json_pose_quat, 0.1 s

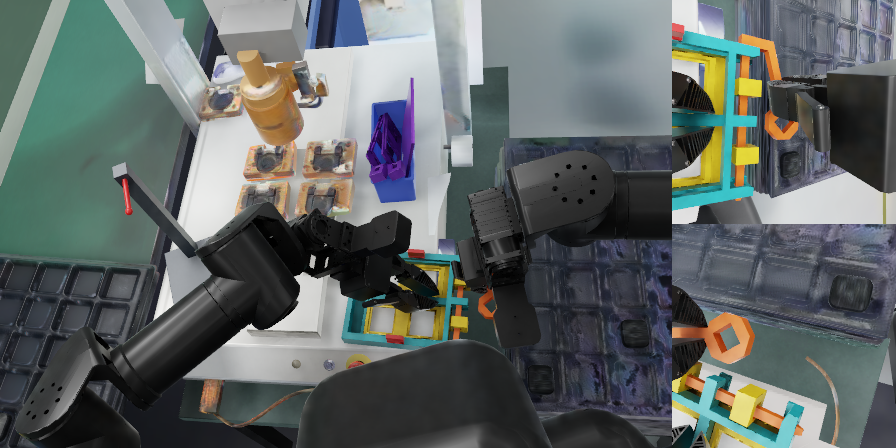R 365 -171 40, 15 -5 -99, 13 99 -3, 8. L 372 -78 37, -27 -60 -76, -92 40 1, 11. Camera -1 -9 967, 50 3 -86, -25 -95 -18
{"right": {"position": [0.365, -0.171, 0.040], "rotation": [0.079, 0.061, 0.995, -0.022], "gripper": 0.008}, "left": {"position": [0.372, -0.078, 0.037], "rotation": [0.295, 0.517, -0.782, 0.187], "gripper": 0.011}}

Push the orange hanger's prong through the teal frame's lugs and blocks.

{"right": {"position": [0.368, -0.167, 0.040], "rotation": [0.080, 0.057, 0.995, -0.017], "gripper": 0.000}, "left": {"position": [0.379, -0.075, 0.038], "rotation": [0.290, 0.518, -0.782, 0.190], "gripper": 0.000}}
